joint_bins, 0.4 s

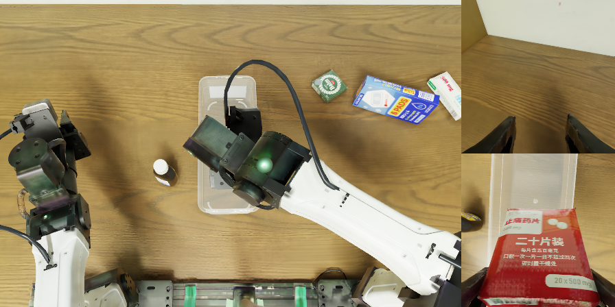R joints 56 93 88 -69 16 49, 237 12 219, 37 5 -93, 7 -100 -3, 69. L joints 19 57 27 11 0 -1, 328 367 210, 88 32 -34, 34 -94 -1, 36. Camera 30 35 893, 32 -1 -95, 0 -100 1

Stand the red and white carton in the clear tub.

132 139 141 115 118 137 181 128 128 128 128 128 128 97
